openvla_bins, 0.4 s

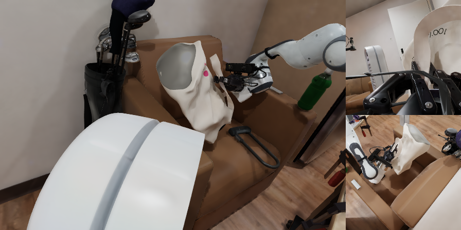R 187 -147 804, -66 -1 -76, -73 -24 64, 21. Camera 482, 9 -79 -60

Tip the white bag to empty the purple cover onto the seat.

128 128 128 128 128 129 0
